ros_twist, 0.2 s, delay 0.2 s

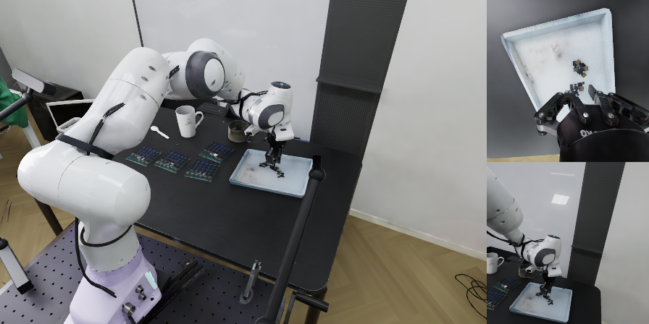R 690 -155 32, -1 1 -100, 99 -16 -1, 41. Camera -285 -437 862, 71 31 -63, 39 -92 -1

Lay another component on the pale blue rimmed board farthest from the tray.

twist: {linear: {x: 0.001, y: 0.002, z: -0.001}, angular: {x: 0.00, y: 0.00, z: 0.00}}
gripper: {position: 0.041}
